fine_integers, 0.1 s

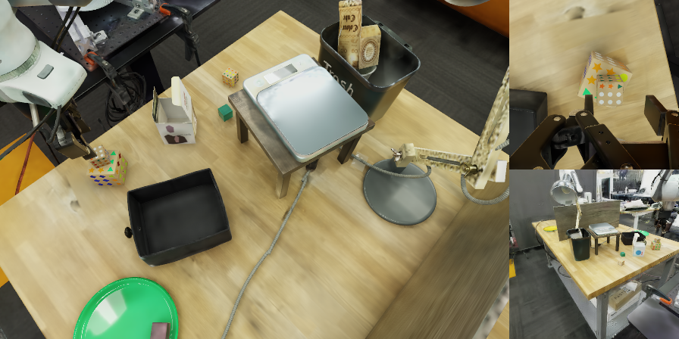R 417 -286 121, 0 1 -100, -91 42 1, 54. Camera 852 -312 618, -30 34 -89, 75 66 0
41685,-28602,12143,-16976,26414,154,5392

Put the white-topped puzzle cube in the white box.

42191,-28844,9193,-16949,26426,68,5417
